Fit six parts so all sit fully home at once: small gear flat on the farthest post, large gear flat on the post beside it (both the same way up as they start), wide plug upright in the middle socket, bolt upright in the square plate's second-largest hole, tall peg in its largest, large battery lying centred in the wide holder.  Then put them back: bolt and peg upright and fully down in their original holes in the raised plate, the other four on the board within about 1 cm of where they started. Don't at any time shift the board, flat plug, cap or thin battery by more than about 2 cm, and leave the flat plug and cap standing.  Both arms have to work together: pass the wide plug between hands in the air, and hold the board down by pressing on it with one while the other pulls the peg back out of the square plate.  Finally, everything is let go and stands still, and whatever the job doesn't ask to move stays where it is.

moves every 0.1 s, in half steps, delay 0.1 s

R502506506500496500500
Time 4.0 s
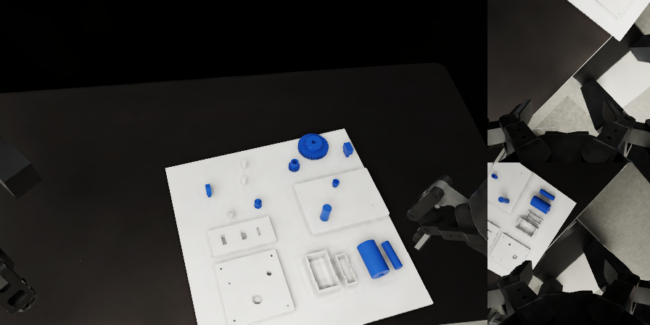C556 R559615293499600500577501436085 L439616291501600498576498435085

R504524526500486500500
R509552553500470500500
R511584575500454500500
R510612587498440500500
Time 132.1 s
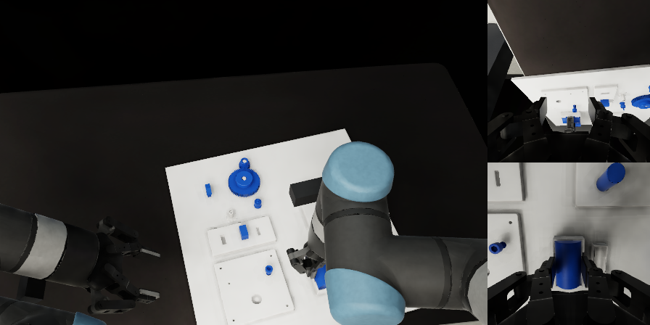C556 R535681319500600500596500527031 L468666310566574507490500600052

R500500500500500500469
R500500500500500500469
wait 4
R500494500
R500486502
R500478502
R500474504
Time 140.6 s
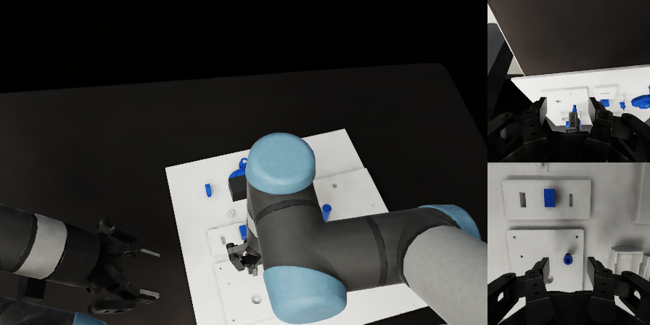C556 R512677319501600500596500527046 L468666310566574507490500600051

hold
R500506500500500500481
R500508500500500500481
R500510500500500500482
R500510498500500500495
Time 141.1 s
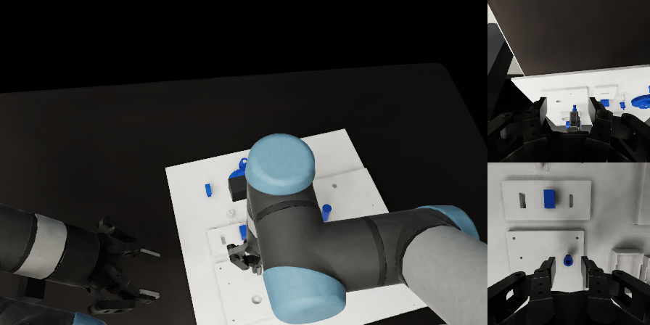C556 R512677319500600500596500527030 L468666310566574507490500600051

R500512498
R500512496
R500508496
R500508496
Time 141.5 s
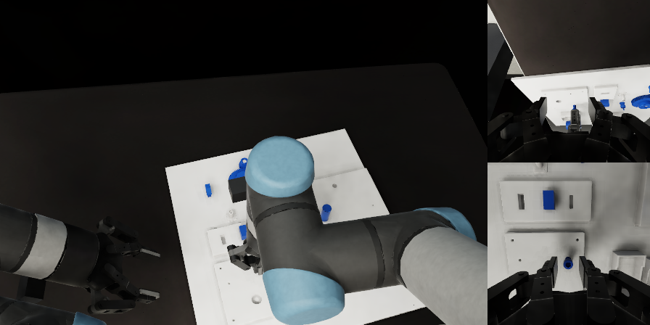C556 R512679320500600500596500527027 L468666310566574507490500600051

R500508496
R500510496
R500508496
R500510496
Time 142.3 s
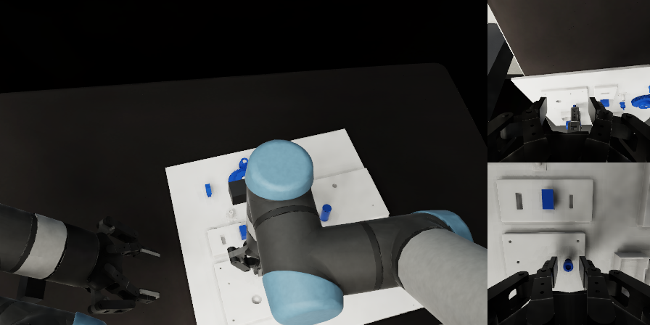C556 R512680320500600500596500527027 L468666310566574507490500600051

R500510496
R500508496
R500506494
R502504494
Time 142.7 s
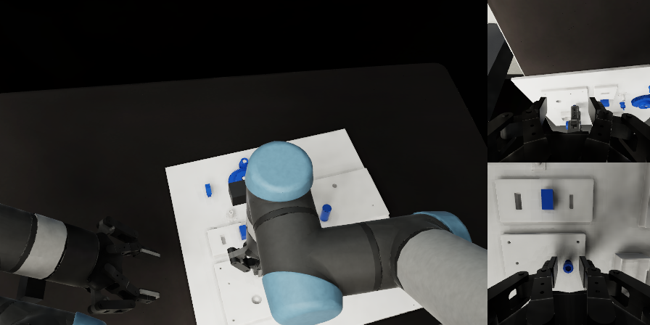C556 R512681320500600500596500527027 L468666310566574507490500600051

R502504494
hold
hold
hold
R500500500500500502473
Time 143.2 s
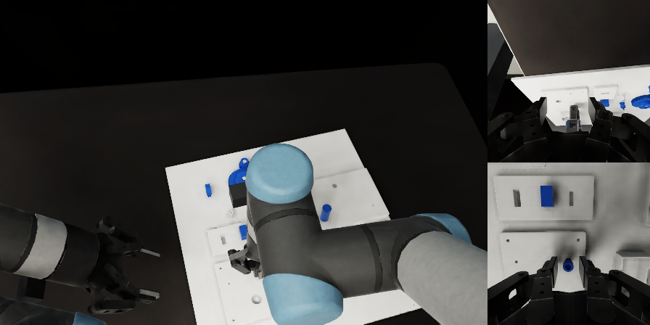C556 R512682319501600500596500527027 L468666310566574507490500600051

R500500500500500502473
R500500500500500500473
R500498500500500500487
R500498500500500500488
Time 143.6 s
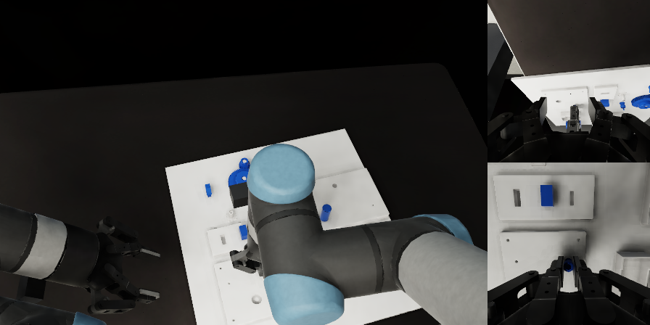C556 R512682319500600500596500527012 L468666310566574507490500600051

R500500502500500500488
R500500500500500500488
hold
hold
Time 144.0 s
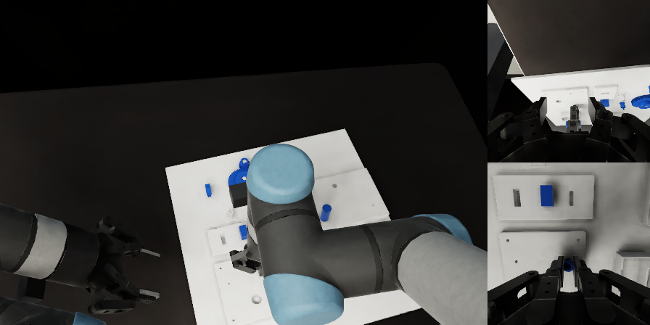C556 R512682319500600500596500527012 L468666310566574507490500600051

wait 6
R500494502
R500488504
R500476504
R500470502
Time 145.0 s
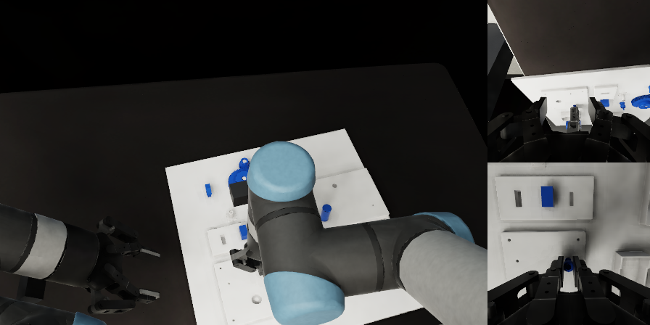C556 R512681319500600499596500527012 L468666310566574507490500600051

R500464502
R500464502
R500464502
R500472502
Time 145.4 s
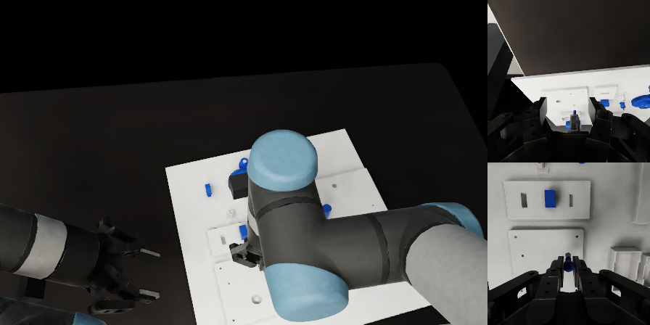C556 R512675319500600499596500527012 L468666310566574507490500600051

R500484502
R500494504
R500496502
R500496502
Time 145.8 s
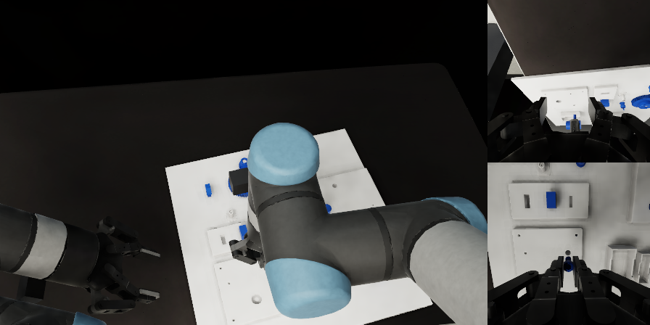C556 R512673319500600499596500527012 L468666310566574507490500600051

hold
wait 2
R505498514498500500490
R523496552494500500490
R549496600488500499490
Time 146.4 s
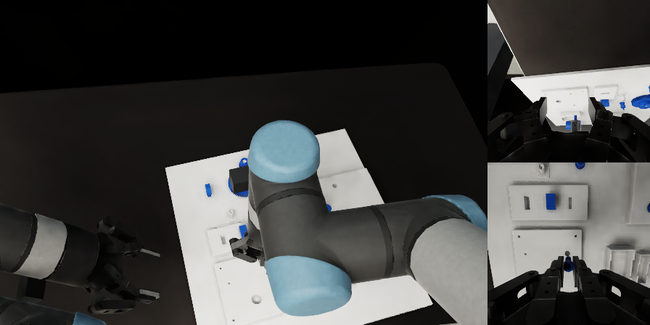C556 R513672321500600499596500527012 L468666310566574507490500600051

R579496640482500499490
R604500657478500501490
R620504654478500503490
R623510637480500505490
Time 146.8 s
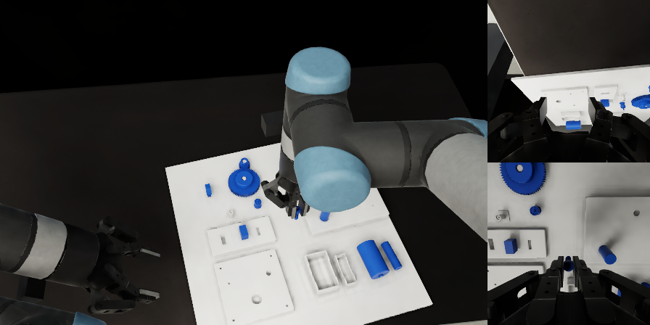C556 R527671345500599488596503527012 L468666310566574507490500600051

R607512605484500505490
R574512565490502503490
R534508526
R508506505
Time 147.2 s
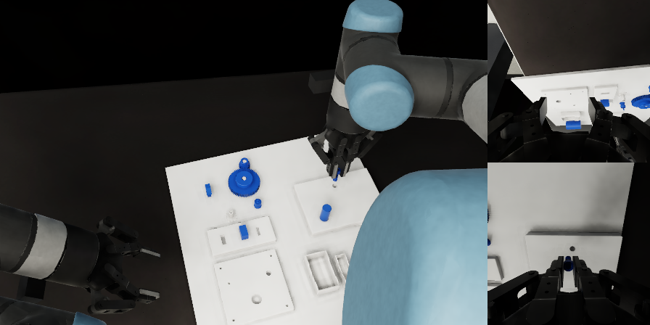C556 R544672362498598480596508526012 L468666310566574507490500600051

R500506500
R500506500
hold
hold
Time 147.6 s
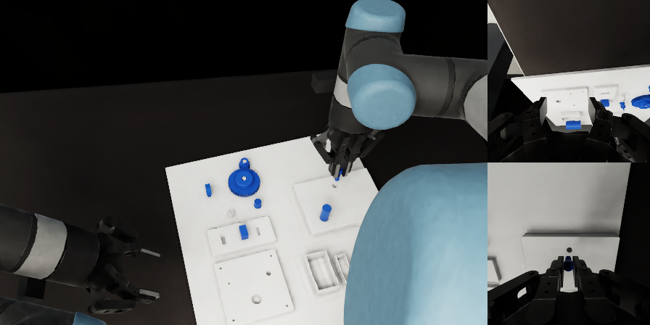C556 R545672363498598479596508525012 L468666310566574507490500600051

hold
R500506500
R500510500
R500510500
R498512498
R498512498
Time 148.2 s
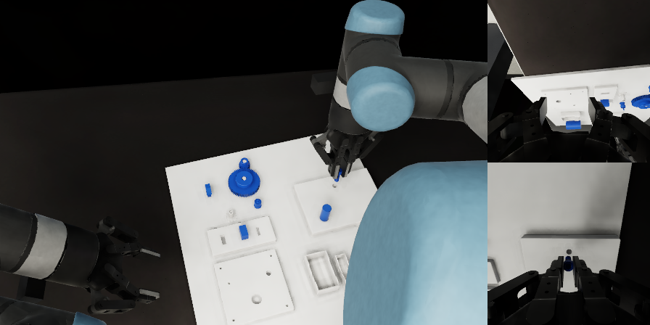C556 R545673363498598480596508526012 L468666310566574507490500600051

R500514498
R500512498
R500512496
R500512496
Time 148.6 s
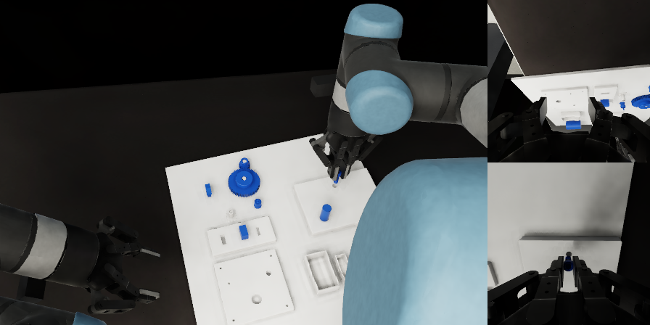C556 R545675363498598480596508526012 L468666310566574507490500600051

R500510496
R500510498
R500510498
R500508498
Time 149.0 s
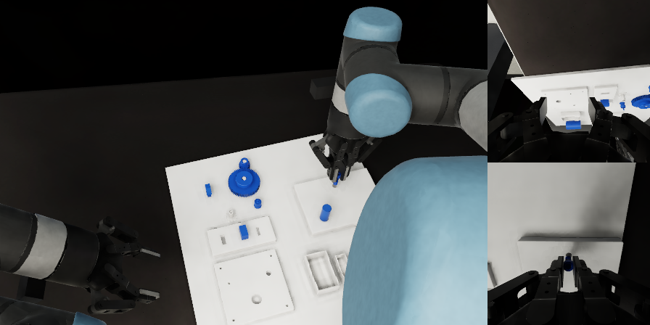C556 R545676363498598480596508526012 L468666310566574507490500600051

R500506498
R500506496
R500508496
R500508496
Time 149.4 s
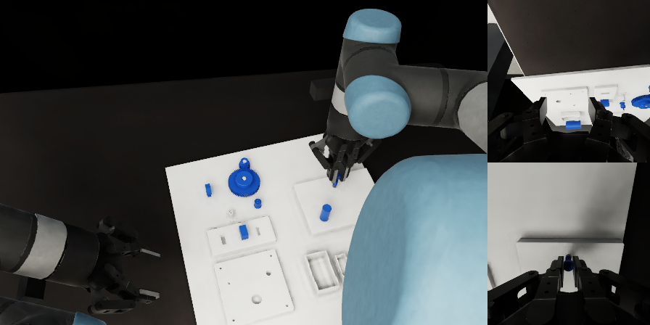C556 R545677363498598480596508526012 L468666310566574507490500600051

R500506500
R500506500
R500506500
R500504502
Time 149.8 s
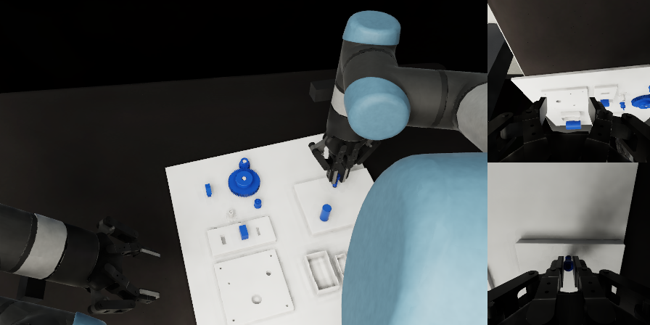C556 R545678363498598479596508525012 L468666310566574507490500600051

hold
R500504504
R500504502
R500504500
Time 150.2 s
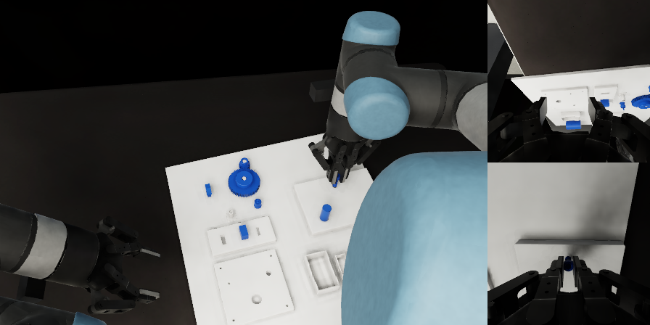C556 R545678363498598479596508525012 L468666310566574507490500600051

hold
hold
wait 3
R500500498504500498490
R500500498508500499490
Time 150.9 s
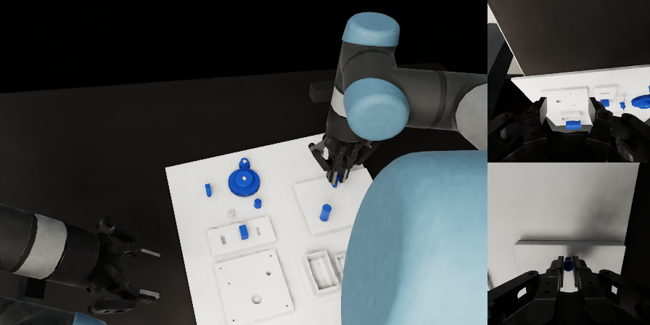C556 R545679363498598479596508525012 L468666310566574507490500600051

R500500498510500499490
R500498498510498499490
R500498498510498499490
R500496498512500499490
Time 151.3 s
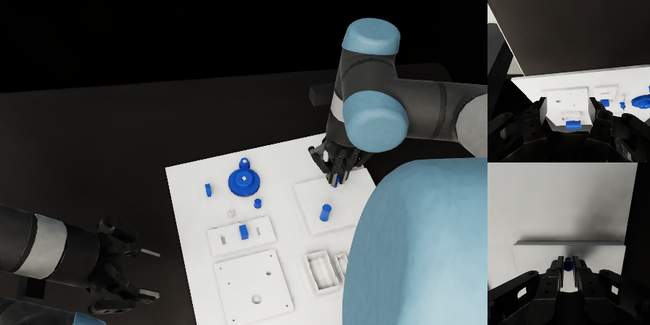C556 R545679363498599485596506526012 L468666310566574507490500600051

R500496498512500499490
R500496498512500499490
R500496498510500499490
R500496498510500499490
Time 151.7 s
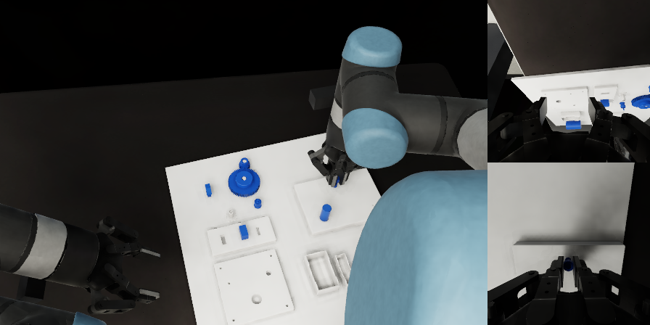C556 R545679362499600492596503527012 L468666310566574507490500600051

R500496496512500499490
R500498496510500499490
R500498498508500499490
R500502498
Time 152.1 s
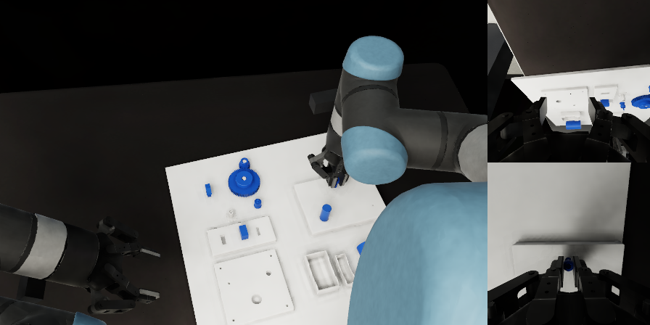C556 R545680362500600498596501527012 L468666310566574507490500600051

R500506498
R500506498
R500508498
R500504498
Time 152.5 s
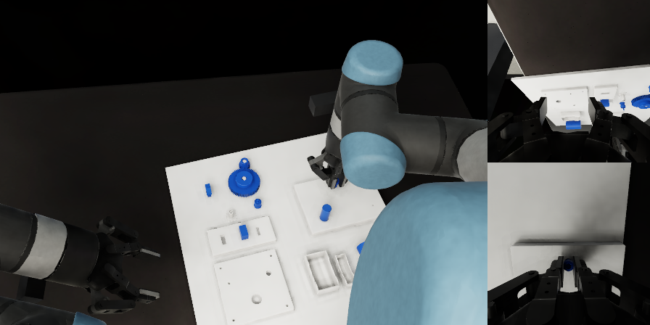C556 R545681362500600499596500527012 L468666310566574507490500600051

hold
R500502498500500500516
R500502498500500500516
R500502498500500500516
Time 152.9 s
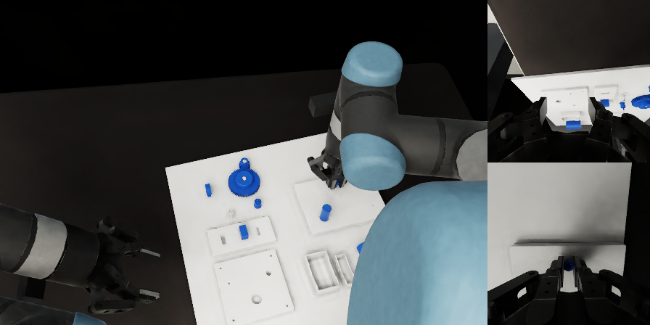C556 R545681362500600500596500527015 L468666310566574507490500600051

R500500500500500500509
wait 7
R500488500
R500476500
R500466500
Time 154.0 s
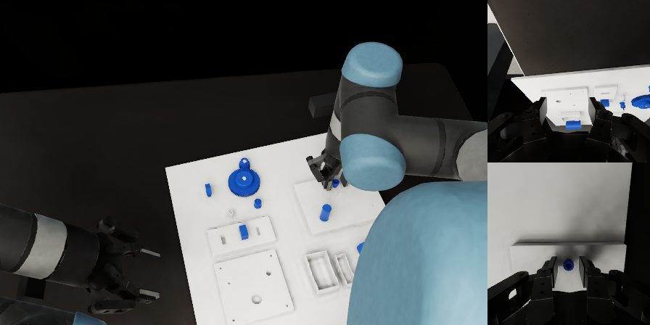C556 R545680362500600499596500527027 L468666310566574507490500600051

R500468502
R500478502
R500488504
R500494502
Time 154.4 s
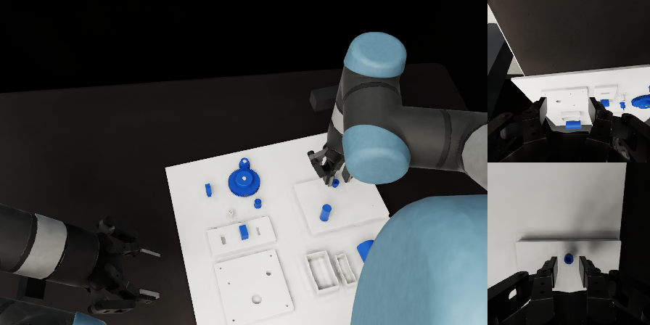C556 R545677361500600499596500527027 L468666310566574507490500600051

R500494502
R500494502
R500494502
R500496502
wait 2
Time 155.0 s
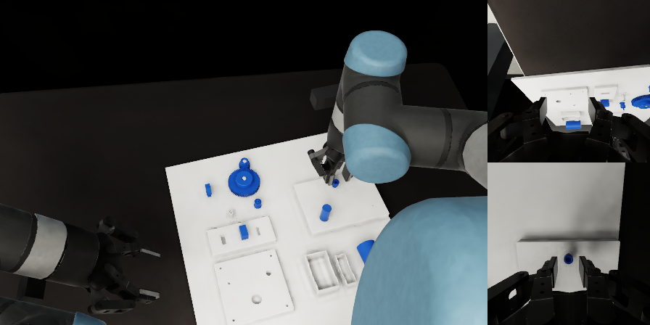C556 R545676362500600499596500527027 L468666310566574507490500600051

hold
R471500490
R402502459
R321506416
R278508379
R292508368
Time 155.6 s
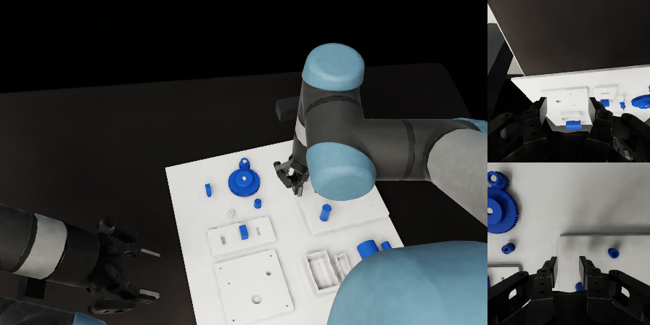C556 R525677353500600500596500527027 L468666310566574507490500600051

R359506396
R433504445
R483504485
hold
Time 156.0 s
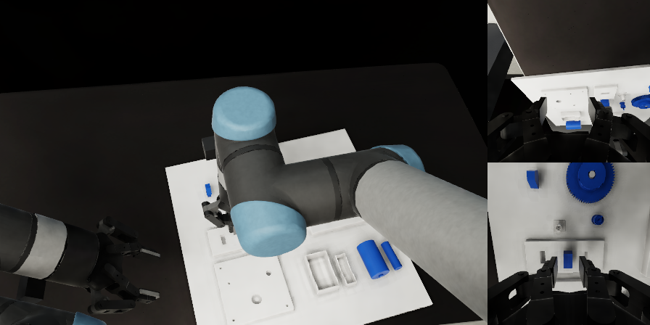C556 R502677337500600500596500527027 L468666310566574507490500600051

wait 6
R500506498
R500508498
R500510498
R500510500
R500510500
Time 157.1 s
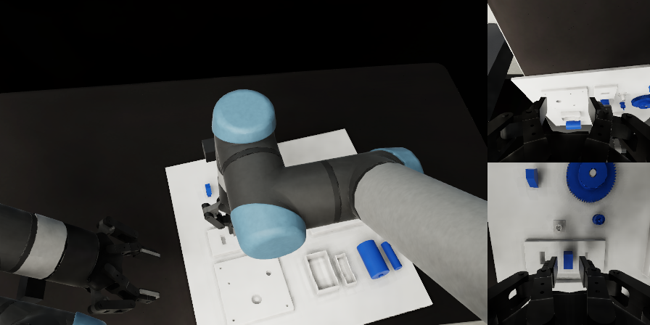C556 R501678337500600500596500527027 L468666310566574507490500600051

R500510500
R500506498
R500506498
R500506498
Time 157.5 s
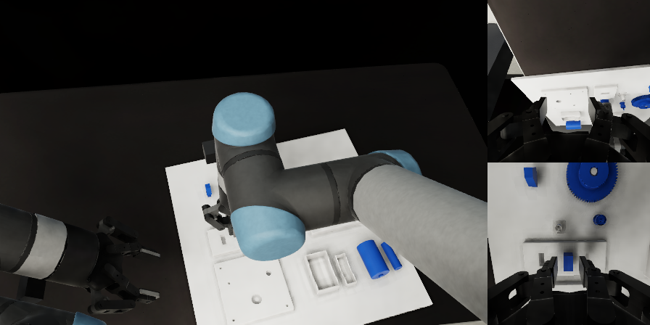C556 R501680337500600500596500527027 L468666310566574507490500600051

R500506500
R500508500
R500508500
R500508500
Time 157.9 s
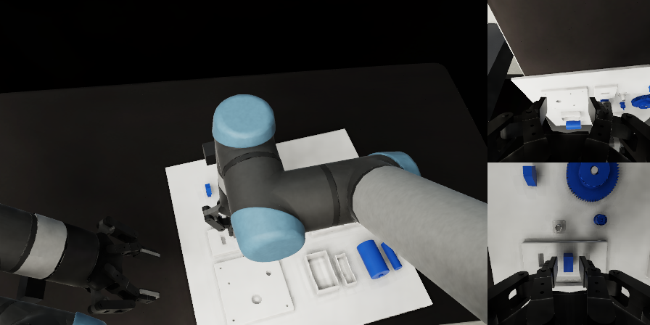C556 R501681337500600500596500527027 L468666310566574507490500600051

R500506498
R500506498
R500506498
R500506500
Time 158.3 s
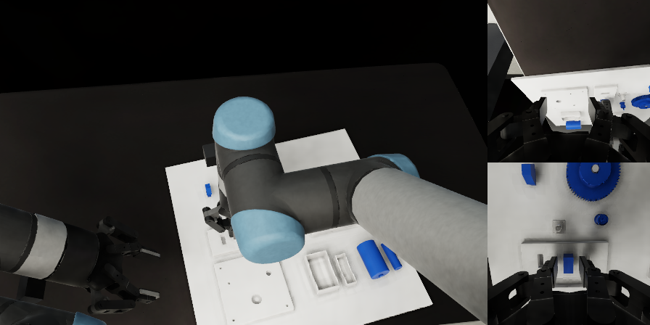C556 R502681337500600500596500527027 L468666310566574507490500600051

R500506500
R500506500
hold
hold
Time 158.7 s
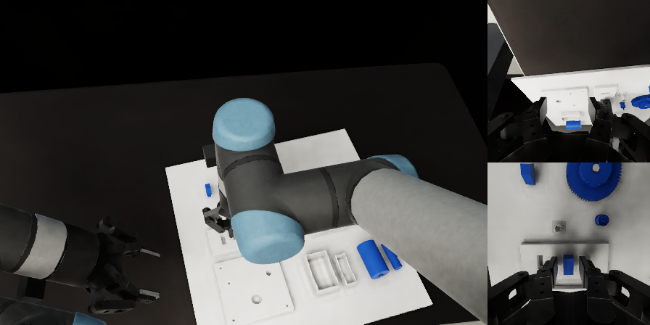C556 R501682337500600500596500527027 L468666310566574507490500600051

hold
hold
R500500498500500500473
R500500498500500500473
R500500500500500500473
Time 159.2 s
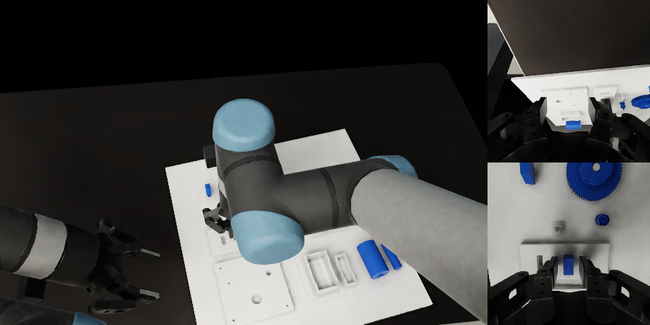C556 R502682337500600500596500527020 L468666310566574507490500600051

R500498502500500500487
R500498502500500500488
R500498500500500500488
R500498500500500500488
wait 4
R500492502
R500488504
R500476504
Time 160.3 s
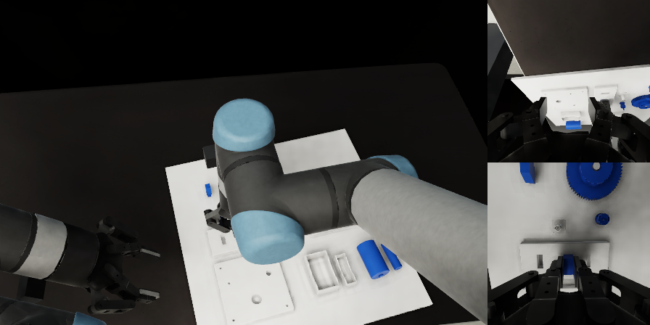C556 R502682337500600499596500527012 L468666310566574507490500600051

R500470502
R500464502
R500464502
R500464502
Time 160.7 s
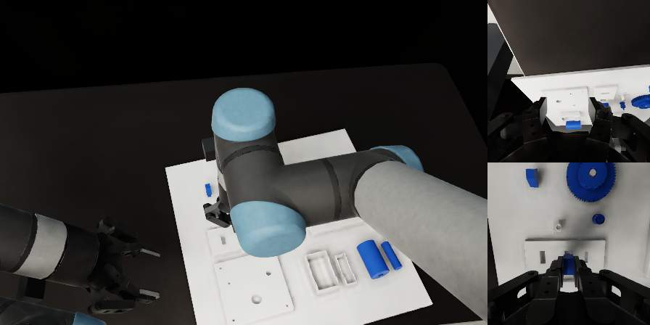C556 R501677337500600499596500527012 L468666310566574507490500600051

R500466502
R500480502
R500490502
hold
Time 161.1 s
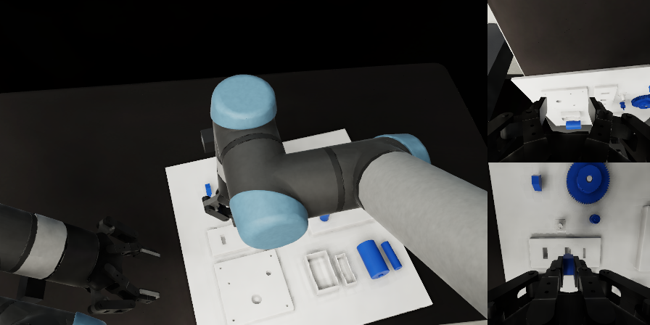C556 R501672337500600499596500527012 L468666310566574507490500600051

hold
R522502534
R585510612
R675526700
R646524656
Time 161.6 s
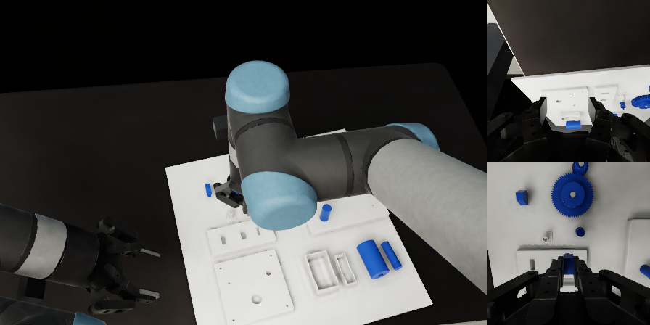C556 R510673348500600500596500527012 L468666310566574507490500600051

R684534657
R699538638
R678536622
R612528560
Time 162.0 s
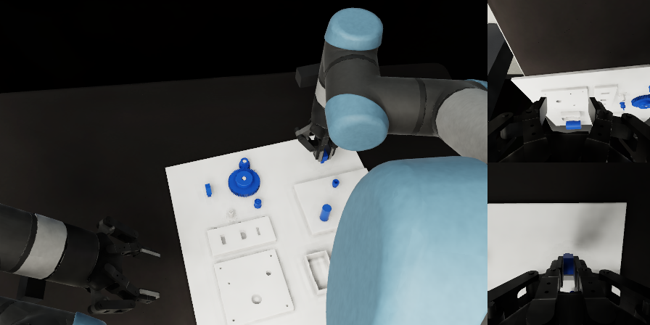C556 R544678378500600500596500527012 L468666310566574507490500600051

R539514517
R533510514
R502506498
R500506498
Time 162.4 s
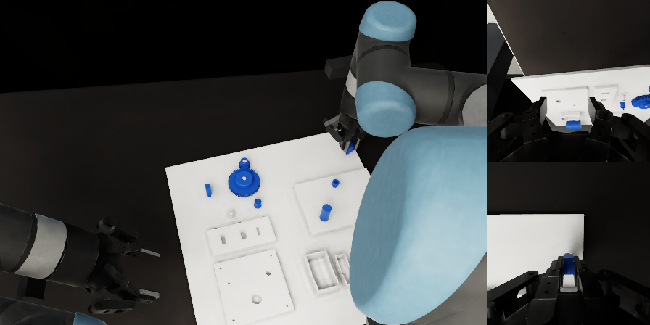C556 R553680383500600500596500527012 L468666310566574507490500600051

R500504500
R500504500
R500504500
R500504498
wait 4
R500502500
R500504498
R500506498
R500508496
R500504498
hold
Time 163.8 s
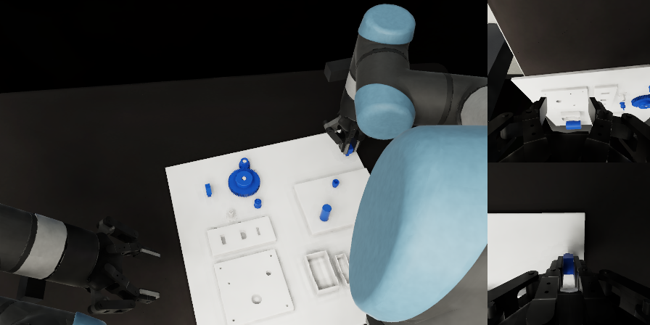C556 R553682383500600500596500527012 L468666310566574507490500600051

R502500500500500500515
R502500500500500500515
R502500500500500500515
R500500500500500500509
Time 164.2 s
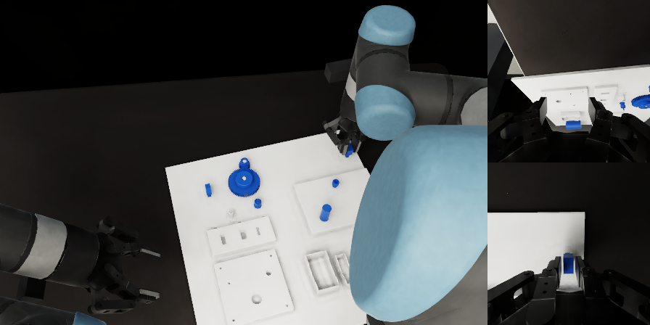C556 R553682383500600500596500527023 L468666310566574507490500600051

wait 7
R500488500
R500476500
R500466500
R500466502
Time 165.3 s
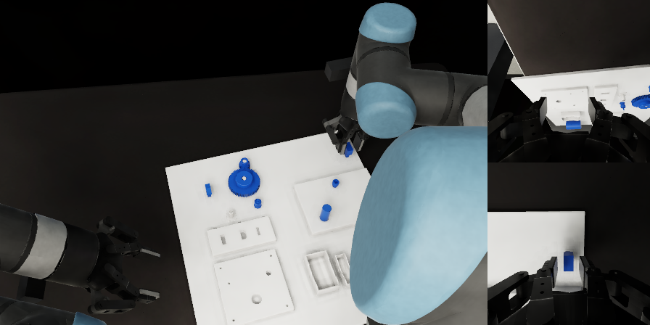C556 R553680382500600499596500527028 L468666310566574507490500600051

R500476502
R500484504
R500490504
R500490504
